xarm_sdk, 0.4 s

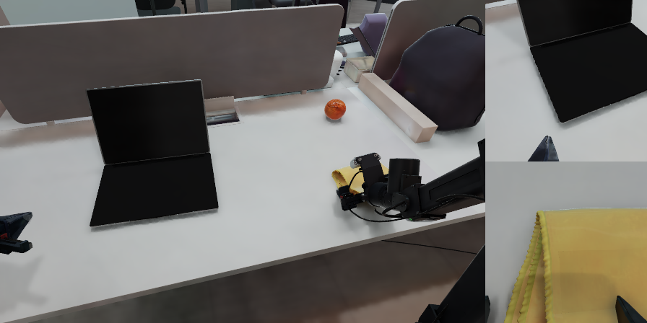R 397 -390 19, 77 4 -64, 7 -100 3, 88. L 362 351 176, 81 -39 -44, -42 -91 2, 0. Camera -31 31 605, 71 -17 -68, -24 -97 0
right.set_servo_cartesian([396.9, -390.2, 19.3, 177.7, -50.4, 6.0])
right.set_gripper_position(846)
left.set_servo_cartesian([362.3, 350.6, 176.5, 177.7, -63.8, -22.9])
left.set_gripper_position(0)

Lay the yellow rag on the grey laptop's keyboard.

right.set_servo_cartesian([385.8, -387.9, 4.8, 180.0, -47.4, 3.3])
right.set_gripper_position(446)
left.set_servo_cartesian([362.2, 350.5, 176.7, 177.6, -63.8, -22.8])
